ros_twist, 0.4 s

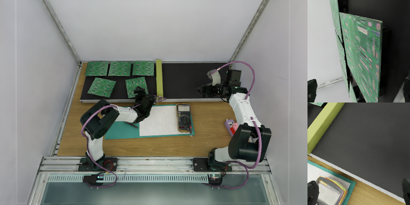R 380 -274 198, 62 43 -66, 46 -88 -14, 89. L 402 100 90, 90 22 -37, -37 -3 -93, 89. Camera -164 7 950, 51 0 -86, 0 -100 0

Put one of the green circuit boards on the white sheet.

right_twist: {linear: {x: 0.000, y: 0.000, z: 0.000}, angular: {x: 0.00, y: 0.00, z: 0.00}}
right_gripper: {position: 0.089}
left_twist: {linear: {x: 0.005, y: 0.005, z: -0.001}, angular: {x: 0.01, y: -0.01, z: 0.01}}
left_gripper: {position: 0.089}
